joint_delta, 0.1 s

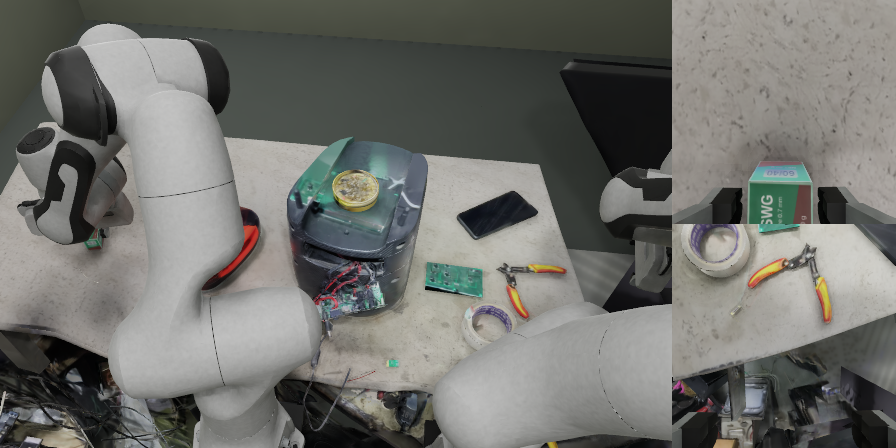R joints 36 -27 -79 -151 -41 138 -42, 324 -442 181, 0 0 -100, 98 -20 0, 77. L joints 20 38 26 -122 -42 154 108, 369 614 34, 6 2 -100, 28 -96 0, 42. Camera -315 5 971, 64 8 -77, 12 -99 0

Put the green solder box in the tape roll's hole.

R500500500500500500500501 L500499500499500501501497
